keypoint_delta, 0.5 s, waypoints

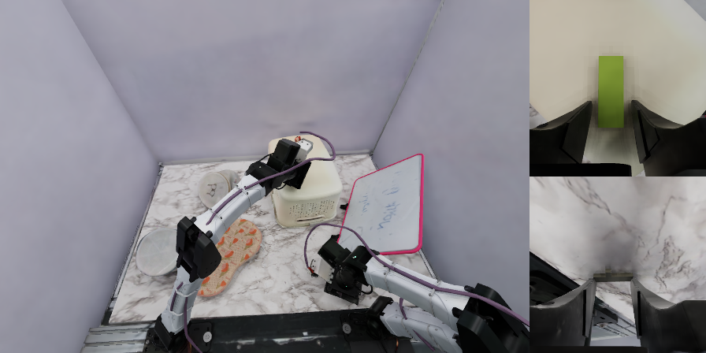R 261 809 176, 3 100 0, 38 -1 92, 43. L 94 605 519, 48 58 66, 81 0 -59, 50. Camera 822, -2 76 65, 100 3 0

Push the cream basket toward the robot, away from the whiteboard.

R484453514510500533481502453 L387468502510490485551491477
